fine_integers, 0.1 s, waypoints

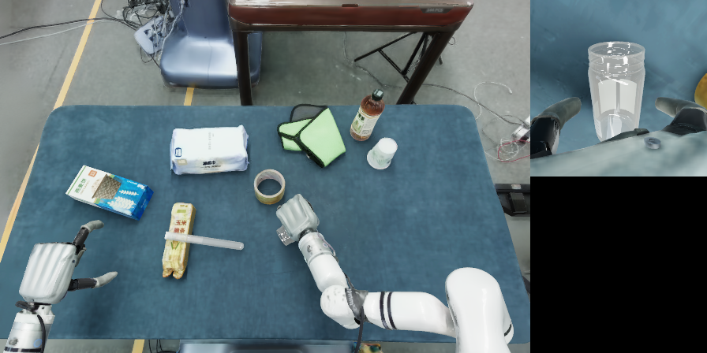R 433 -115 44, 4 -15 -99, 84 55 -5, 80, tips -6 81 139, -10 149 145, -19 82 91, -37 86 78, -52 84 64. L 332 328 214, 49 -39 -78, 87 23 44, 94, tips -39 68 141, -41 151 157, -7 82 92, 3 93 75, 22 93 73. Camera 201 -33 895, 41 1 -91, 0 -100 -1
43338,-11482,4351,14406,26701,-1680,7952,-551,8097,13890,-1023,14856,14499,-1873,8182,9059,-3743,8591,7791,-5154,8363,6381,33188,32814,21444,16245,18525,423,9399,-3949,6752,14143,-4147,15101,15690,-722,8230,9220,274,9298,7511,2162,9274,7293

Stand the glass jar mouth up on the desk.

42172,-9801,3795,13869,25759,-3127,8644,-549,8116,13878,-1026,14838,14500,-1873,8182,9059,-3743,8591,7791,-5154,8363,6381,33188,32814,21444,16245,18525,423,9400,-3949,6752,14143,-4147,15102,15689,-722,8230,9220,274,9298,7511,2161,9274,7291
